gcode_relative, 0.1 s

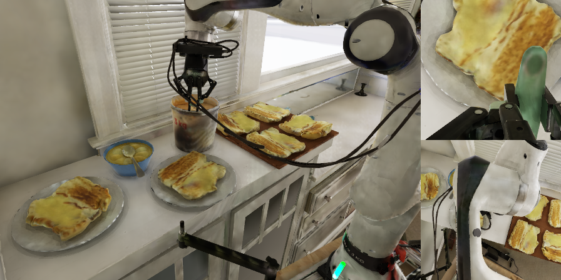R 475 290 213, -30 22 -93, 50 87 4, 21. Camera -224 604 543, 76 -41 -50, -46 -89 2

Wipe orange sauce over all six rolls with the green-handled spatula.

G91 G1 X1.5 Y0.6 Z-3.7 A-0.1 B0.0 C-0.1 S0.0
